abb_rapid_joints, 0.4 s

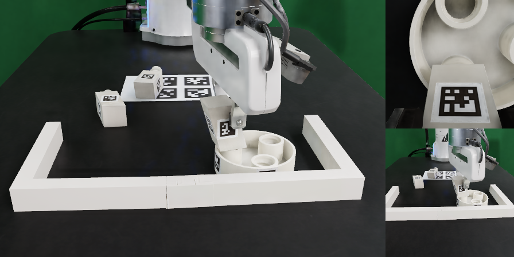R joints 35 38 -32 -117 37 146 102, 585 21 78, 0 1 -100, 99 17 0, 34. Camera 1094 -73 305, -89 8 -44, 10 100 -1
MoveAbsJ [34.8,38.5,-31.8,-116.6,36.7,146.3,102.3], vmax, fine, tool0;
g_MoveTo 34.4;

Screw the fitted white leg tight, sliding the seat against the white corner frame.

MoveAbsJ [42.7,42.5,-40.0,-115.7,45.4,142.9,144.7], vmax, fine, tool0;
g_MoveTo 0.0;
